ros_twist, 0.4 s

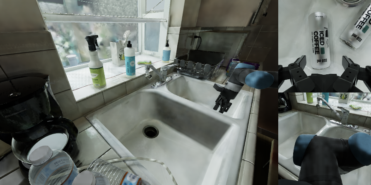R 369 -239 -100, 10 27 -96, 41 -89 -21, 76. Camera 341 493 370, 60 -61 -51, -72 -70 -1

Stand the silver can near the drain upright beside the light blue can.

twist: {linear: {x: -0.004, y: 0.036, z: -0.023}, angular: {x: -0.06, y: 0.00, z: 0.00}}
gripper: {position: 0.076}
